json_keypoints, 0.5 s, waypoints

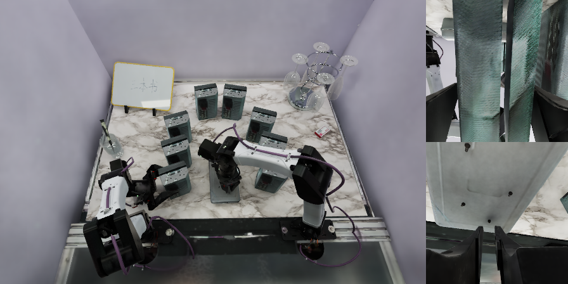R 150 -10 70, 0 -1 -100, 31 -95 1, 17. L 165 203 104, 24 -75 -62, 94 34 -4, 85. Camera -146 61 940, 50 -1 -87, -2 -100 1
{"right": {"points": [150.0, -9.0, 189.7, 143.9, 7.6, 69.6, 155.5, -27.9, 69.9]}, "left": {"points": [135.4, 292.9, 177.8, 213.8, 220.7, 101.9, 115.5, 185.4, 105.8]}}

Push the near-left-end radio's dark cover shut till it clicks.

{"right": {"points": [151.5, -9.0, 185.7, 146.0, 7.4, 65.5, 157.5, -27.7, 65.9]}, "left": {"points": [136.2, 293.0, 176.8, 216.2, 221.9, 101.8, 118.8, 187.0, 102.3]}}
